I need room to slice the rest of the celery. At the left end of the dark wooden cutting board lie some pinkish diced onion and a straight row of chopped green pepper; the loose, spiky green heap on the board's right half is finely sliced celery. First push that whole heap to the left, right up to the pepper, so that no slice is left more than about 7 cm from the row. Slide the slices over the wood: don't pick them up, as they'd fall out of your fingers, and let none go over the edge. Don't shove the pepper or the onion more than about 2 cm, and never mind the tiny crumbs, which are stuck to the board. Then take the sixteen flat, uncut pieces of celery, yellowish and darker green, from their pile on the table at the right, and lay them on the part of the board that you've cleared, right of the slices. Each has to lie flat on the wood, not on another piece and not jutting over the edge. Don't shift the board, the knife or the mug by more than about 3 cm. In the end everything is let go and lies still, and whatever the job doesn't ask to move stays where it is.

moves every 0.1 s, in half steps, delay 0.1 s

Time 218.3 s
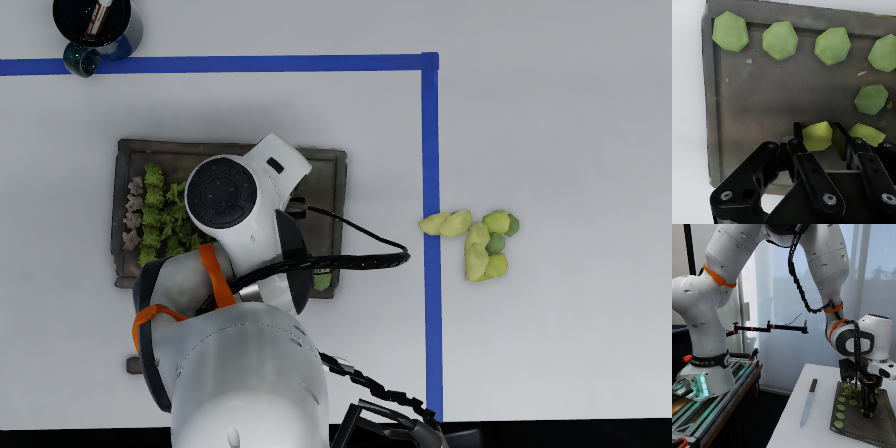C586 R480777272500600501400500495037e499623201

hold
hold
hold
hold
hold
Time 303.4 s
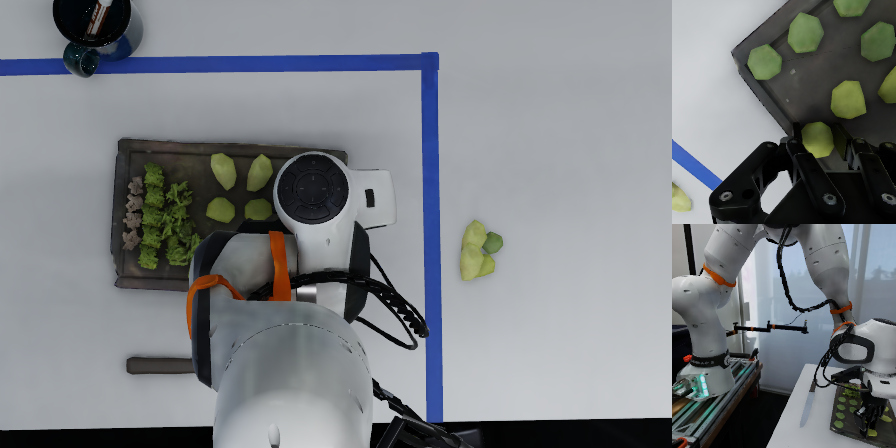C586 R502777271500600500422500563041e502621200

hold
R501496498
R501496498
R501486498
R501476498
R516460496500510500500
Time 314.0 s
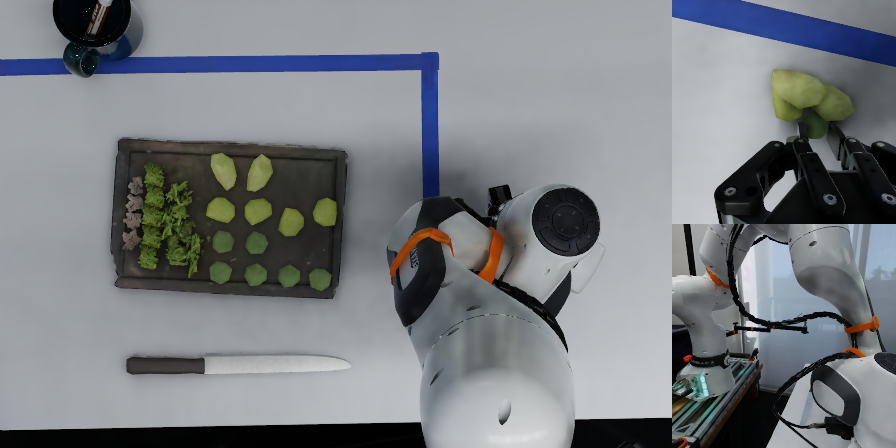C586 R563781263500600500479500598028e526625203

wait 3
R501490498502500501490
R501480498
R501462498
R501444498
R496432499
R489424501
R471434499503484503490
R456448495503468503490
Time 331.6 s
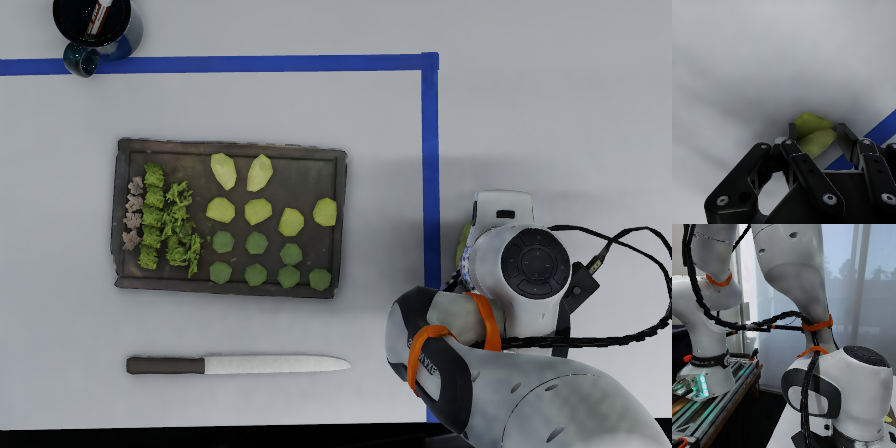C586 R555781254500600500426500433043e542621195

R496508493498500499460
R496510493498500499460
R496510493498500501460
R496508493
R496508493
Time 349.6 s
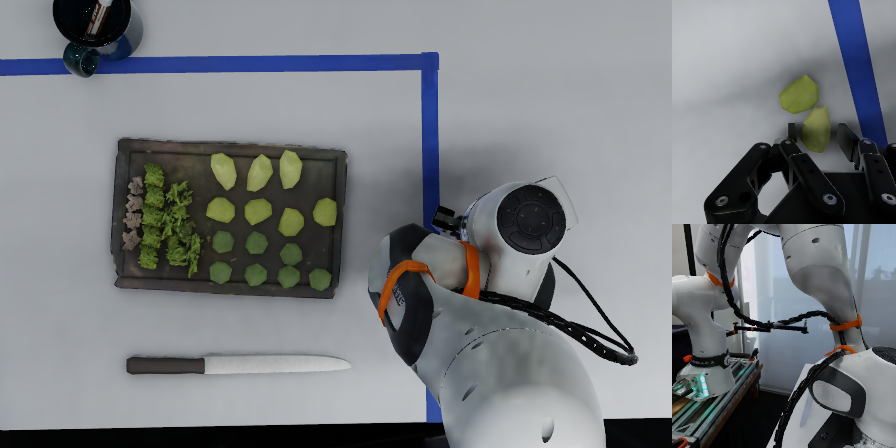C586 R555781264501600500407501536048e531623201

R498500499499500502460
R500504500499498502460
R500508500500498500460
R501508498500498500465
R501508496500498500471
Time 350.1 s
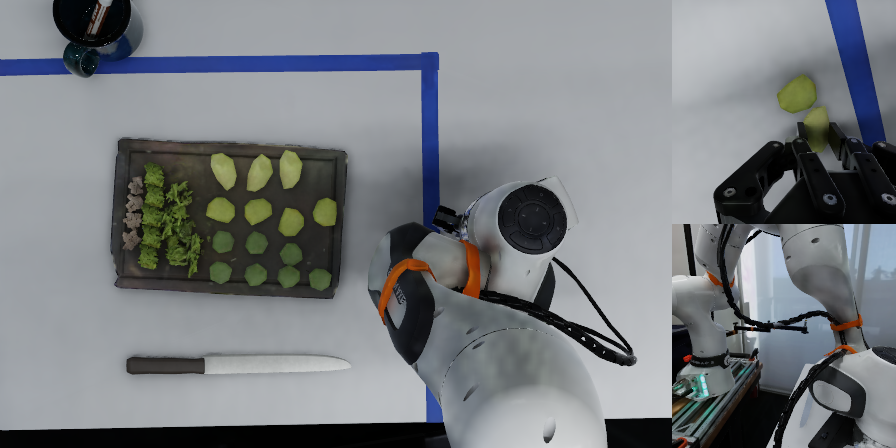C586 R555781265500600500407500537029e531623201

R501510496500498500471
R501510496500498500471
R501510496
R501512496
R501512496
R500500500500500500490
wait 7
R500490500
R500480500
R486462505498498499490
R475444510498496499490
R448434517
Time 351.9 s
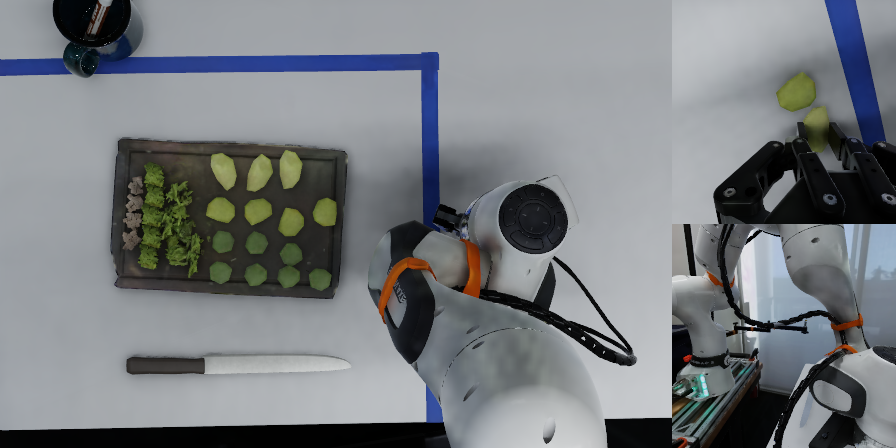C586 R554780265500600501407500537029e531623201

R428430521496494499490
R434440514
R429454512
R429466512496500499490
R430472513
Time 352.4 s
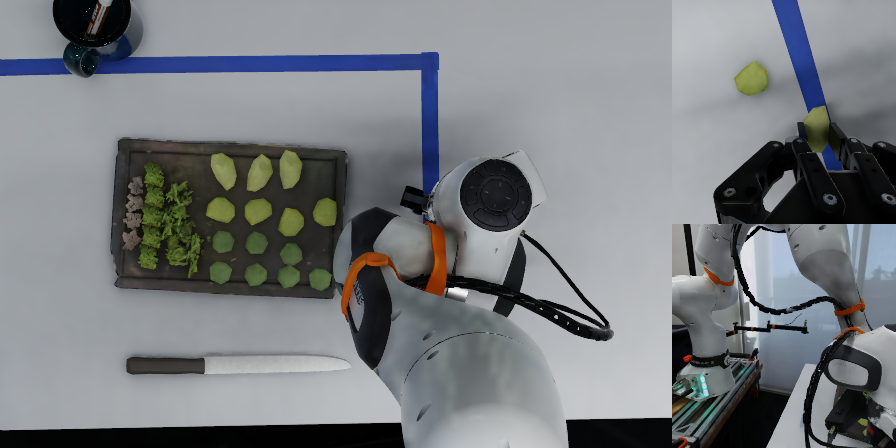C586 R541772272499600502405498533029e524619199

R425478518495498497490
R420482522
R424486523
R423490525495498497490
R425498528495498497490
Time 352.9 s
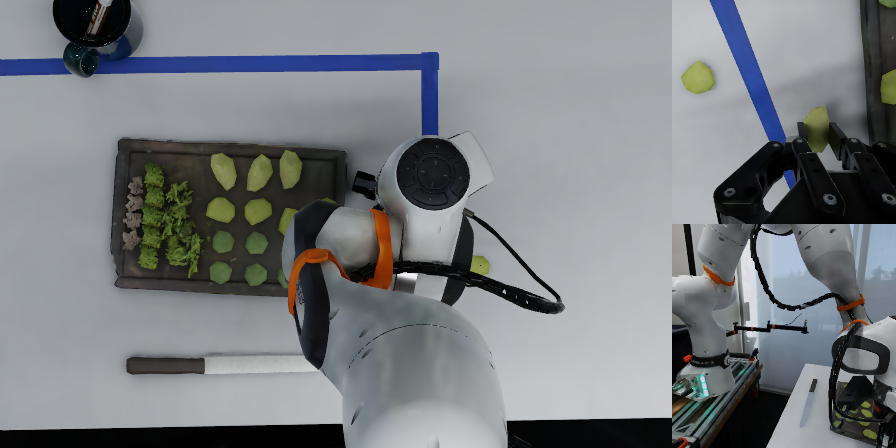C586 R526771276498600502405498531029e518619200

R431502527495498497490
R428506531495498495490
R432508530495498495490
R444508525495498495490
R453508521495498495490
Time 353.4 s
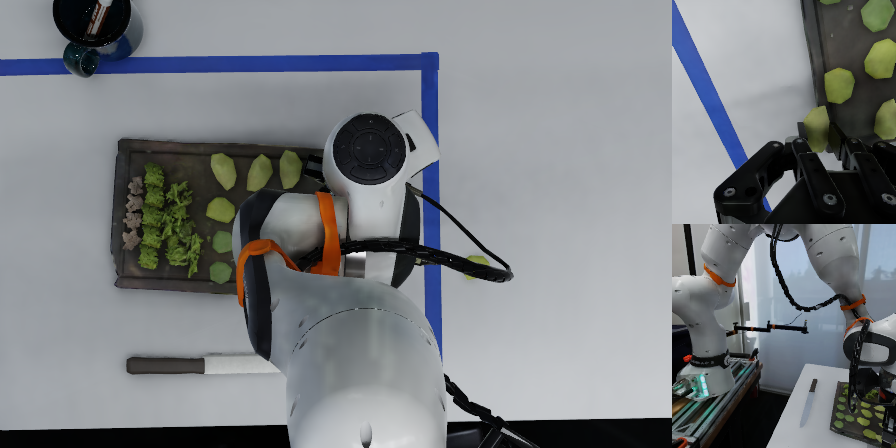C586 R510771282498600501404497528029e511622202

R464508518495498495490
R471508515497500495490
R483504510497500495490
R488506507495500495490
R490508506495498495490
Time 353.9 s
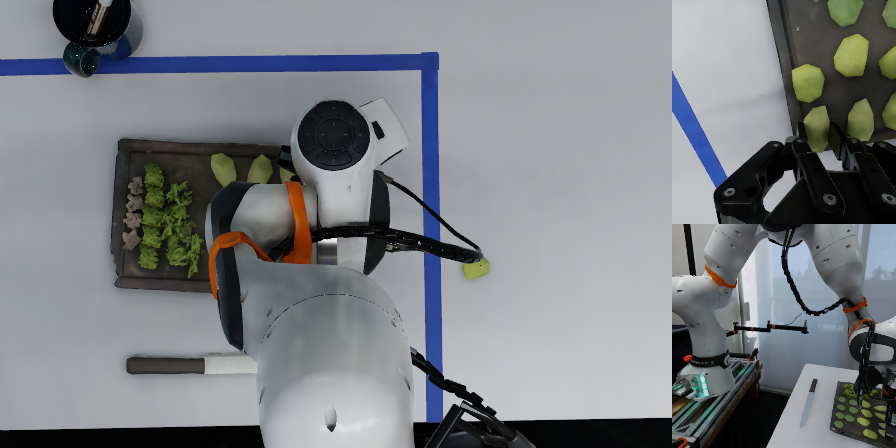C586 R504773285497600501404497526029e508625204

R491508504495498495490
R493510502497500495490
R494512500498500493490
R498510501498500493490
R499510502498500493490
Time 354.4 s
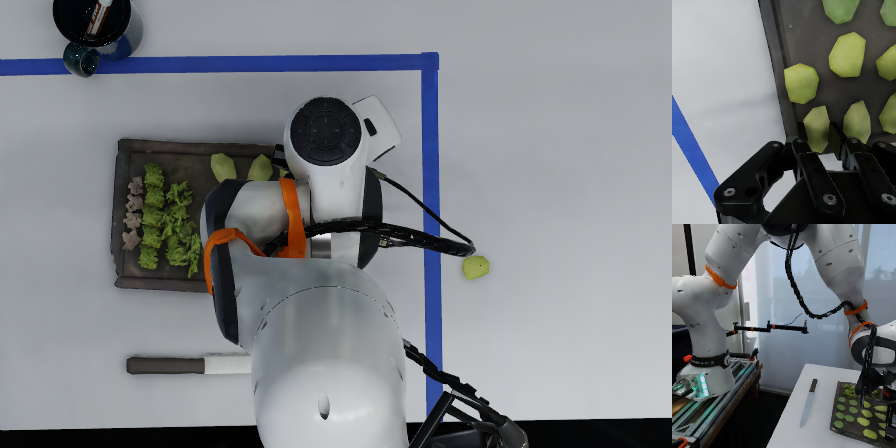C586 R502776286497600500403497525029e508627205

R501506502498502493490
R506504502498502493490
R506500502500502494490
R506498502
R506498502
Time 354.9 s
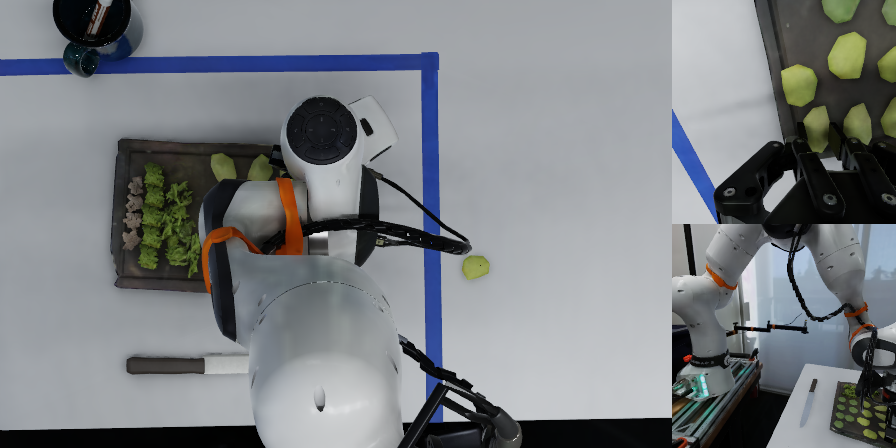C586 R501777286498600500403498525029e507628206

R506498502
R506498502
R504498501
R504498499
hold
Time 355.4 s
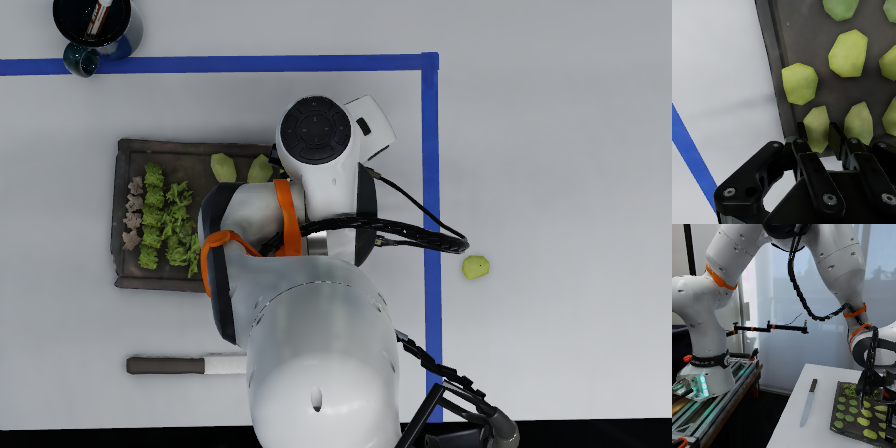C586 R502777286500600500403500525029e507628206

hold
hold
hold
hold
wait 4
R500498500499500502514
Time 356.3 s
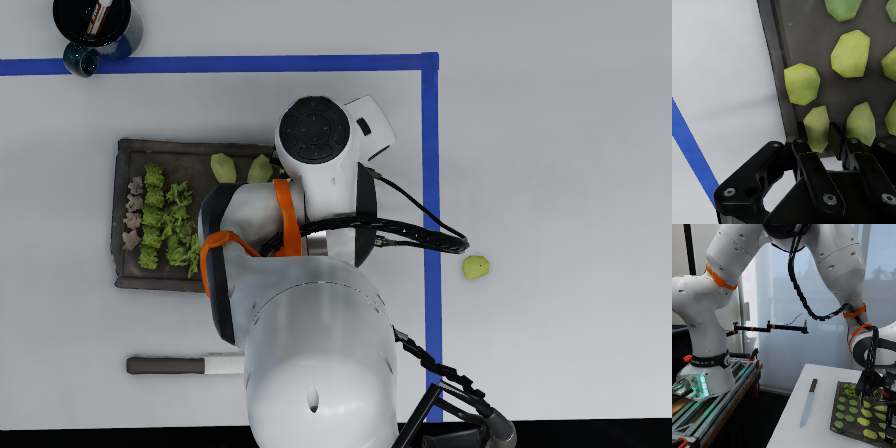C586 R502777286500600500403500526029e506628206

R500498500499500502506
R500498500499500502506
hold
R500498500
R500496500
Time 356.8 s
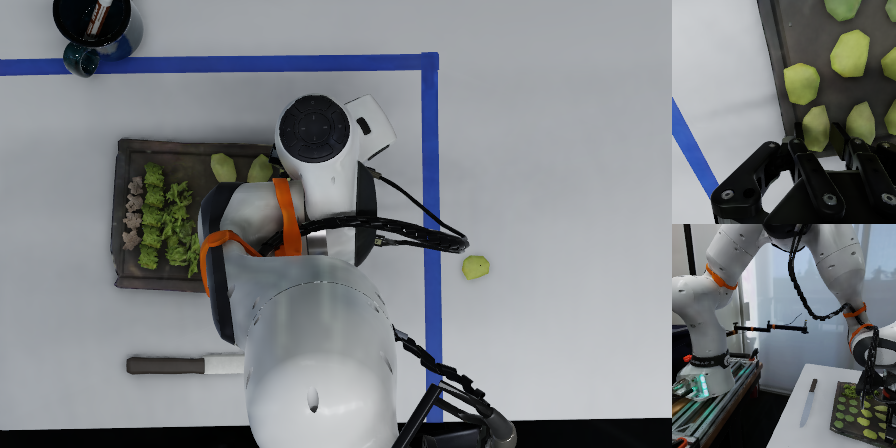C586 R502777286500600500403500526035e507628206

R500488500
R498478499
R511462490499498502500
R523446481500496500500
R546450465500494500518
R568458445500494500518
R565470442498494499515
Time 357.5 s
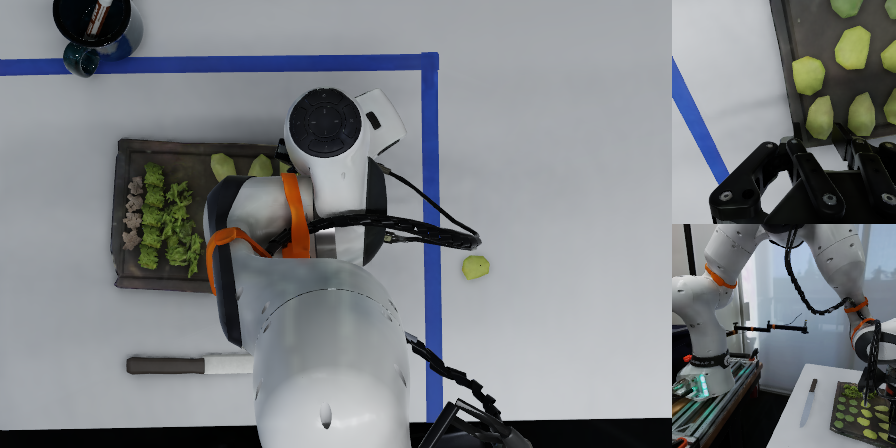C586 R506772286500600500403500525043e509625204

R572480436500494500506
R572484436502494501500
R577488435502494501500
R557488449504494501500
R556488451504494499500
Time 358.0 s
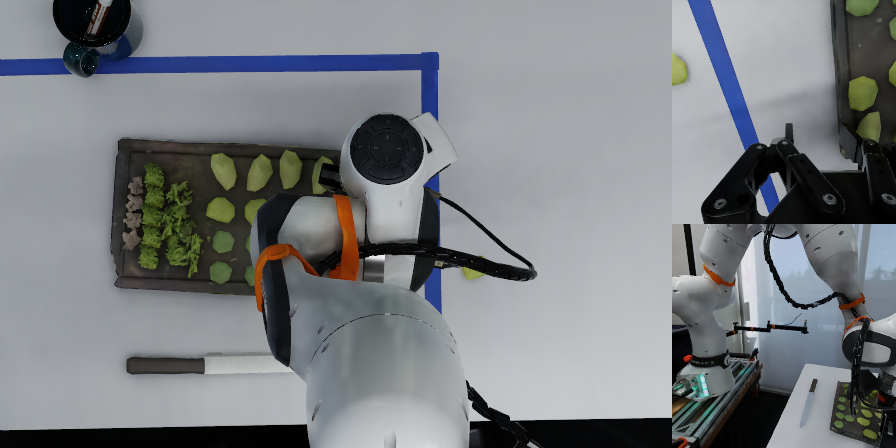C586 R520770277500600497403501524053e515620200

R559488449506494500500
R569488444504494499500
R554488452504494499500
R558486451504494499500
R563486450506494500500
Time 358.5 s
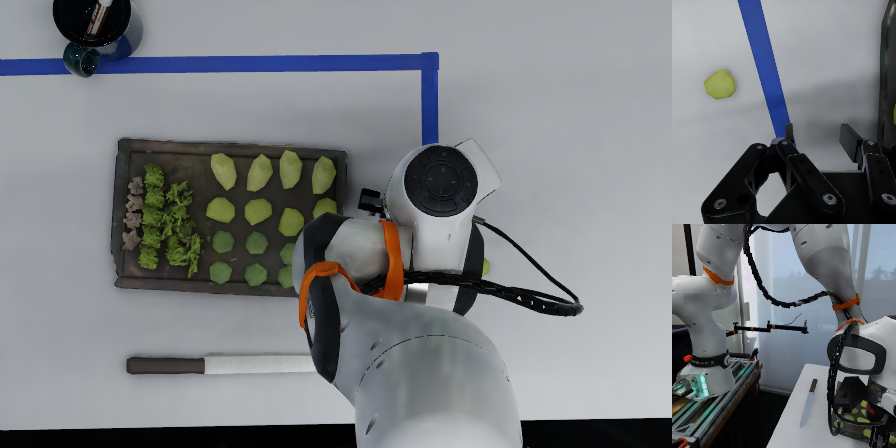C586 R532771270500600497402500522053e520617198

R570486444506494500500
R555486455504494499500
R553486456504494499500
R546486460504494499500
R546486460506494500500
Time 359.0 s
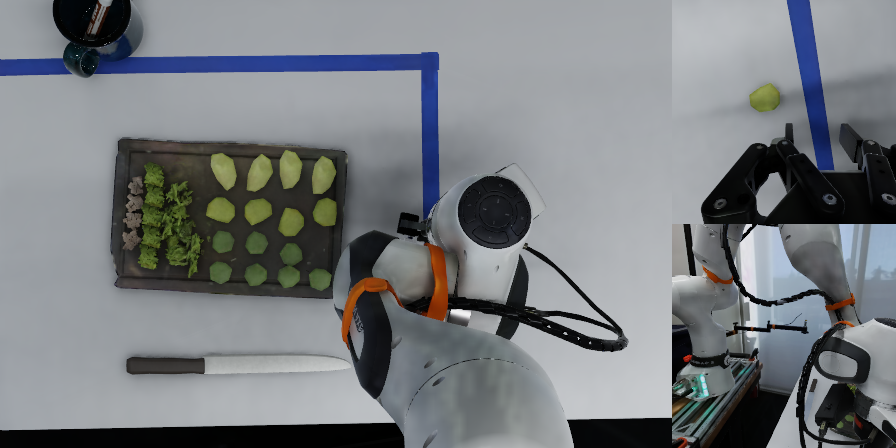C586 R544770262500600497402500520053e526615195

R538488466506494500500
R533488469506494500500
R524486473504494499500
R518486478504494499500
R513486481506494500500
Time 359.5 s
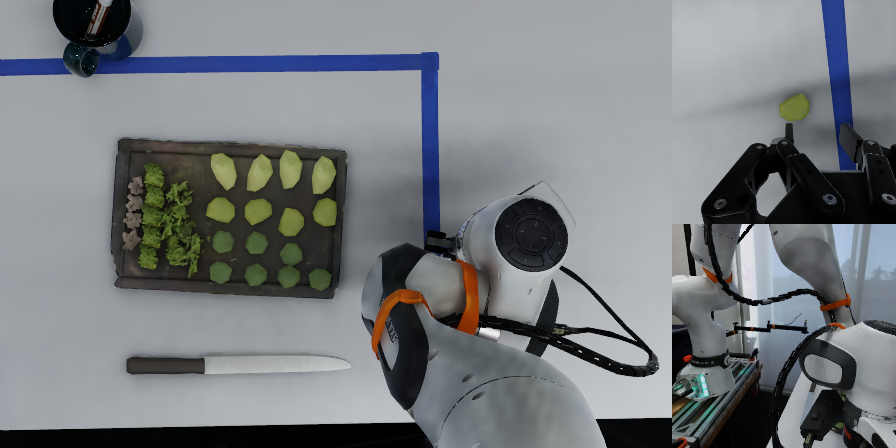C586 R552770258500600497402500519053e529614193

R513488481506494500500
R508488484506496500500
R508488484504496499500
R508488486504494499500
R510488486504494499500
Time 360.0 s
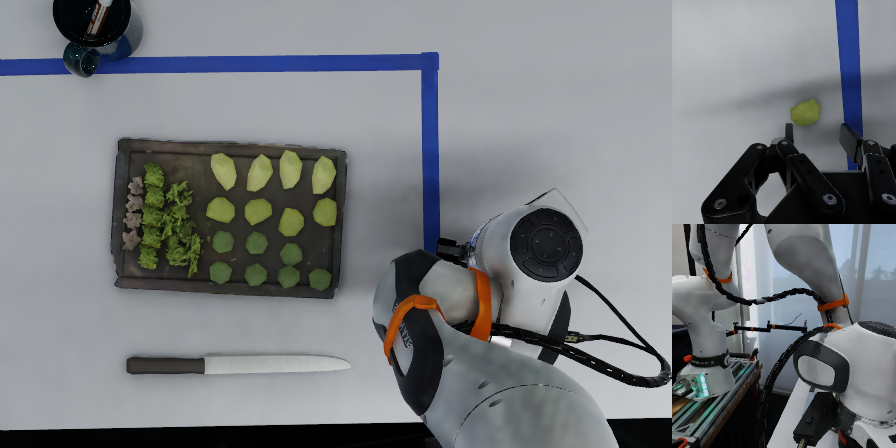C586 R555770255500600497402500518053e531614192

R507488487504494499500
R503488488506496500500
R498488491506496500500
R496488493506496500500
R493488494504496499500
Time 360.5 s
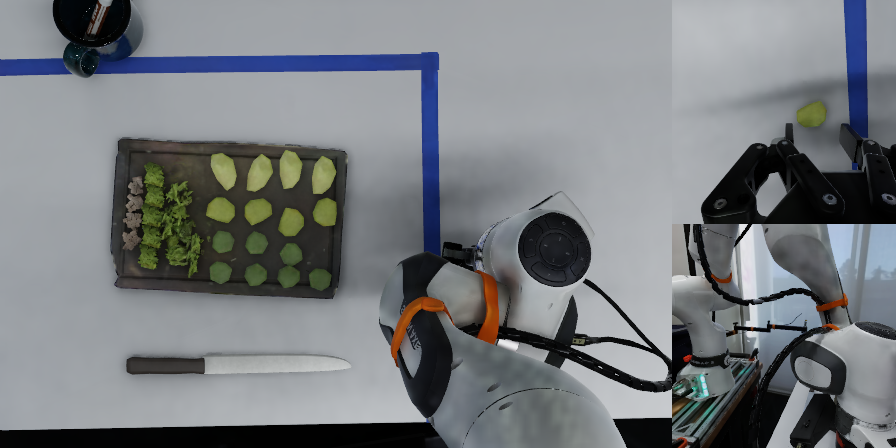C586 R556770255499600497401500516053e532613192

R495488495504496499500
R495488495
R497492495
R499494496
hold
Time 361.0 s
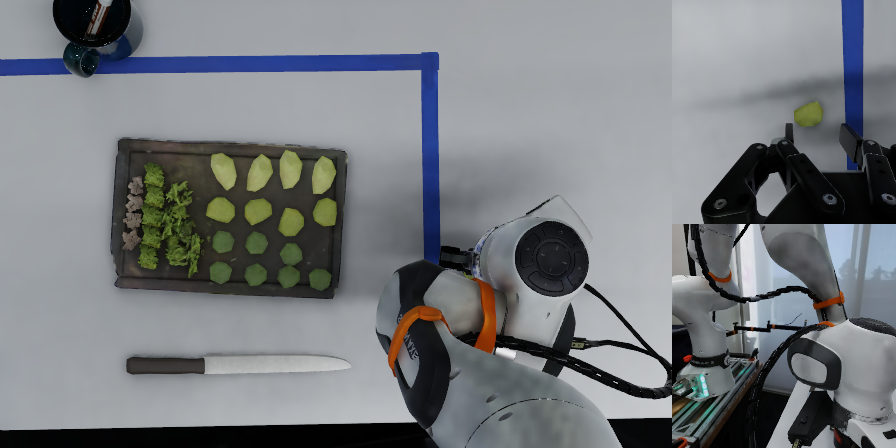C586 R556769254500600499401500515053e532612190

hold
hold
R501504502
R501504502
R501504502
R501504502
R501504502
R501504502
R501504502
R501504502
R501504502
R501504502
R501504502
R501504502
R501502502
R501502504
R501500504
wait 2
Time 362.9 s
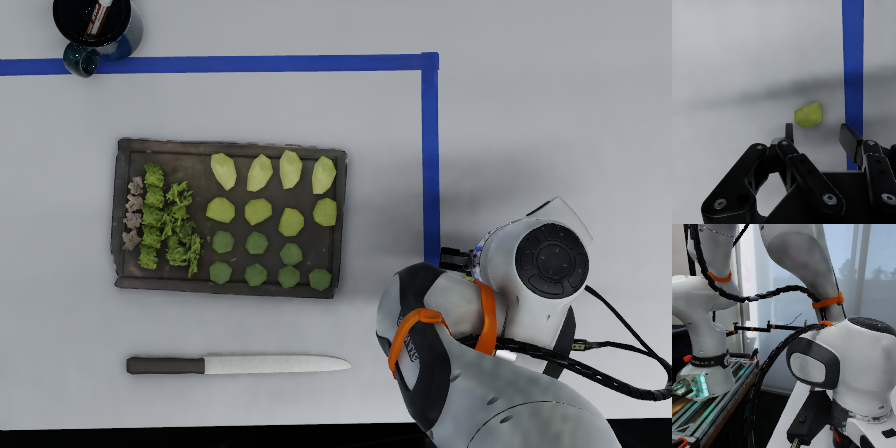C586 R556769254500600499401500515053e532612190

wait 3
R499518498
R499532498
R500532500
R499538502
R499536504
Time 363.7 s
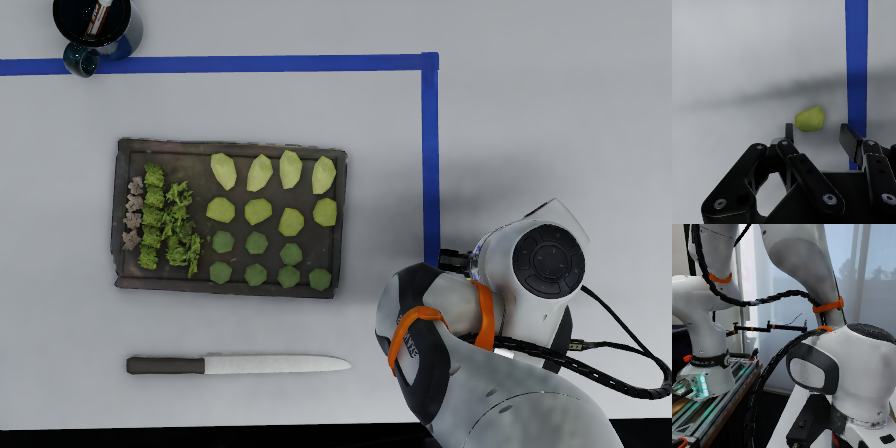C586 R556772253500600499401500515053e532614192

R499534504
R499528504
R499524504
R499520504
R499520504
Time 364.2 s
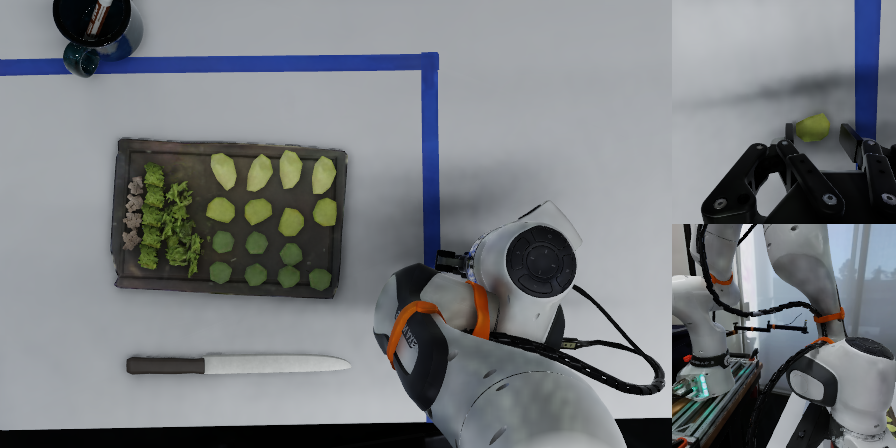C586 R556778253500600498401500514053e533618196

R499518504
R499516504
R501512504
R501508504
R499504504
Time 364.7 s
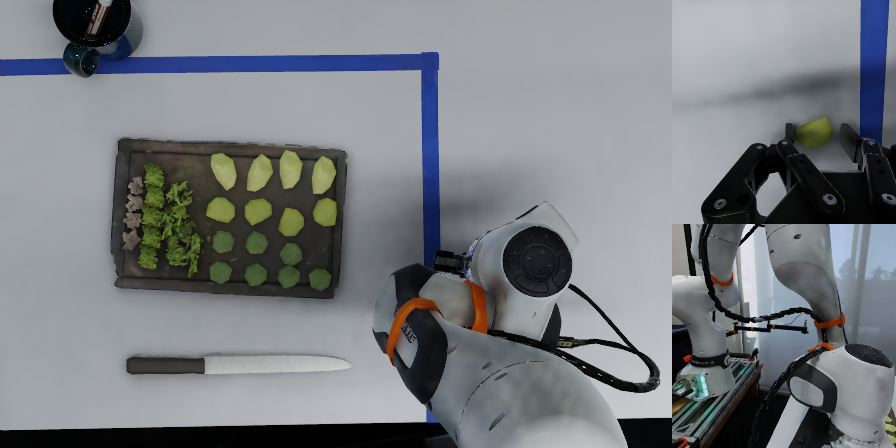C586 R556780253500600498401500514053e534620197

R499502504
hold
hold
hold
R500502500502502501460
R500504500502502501460
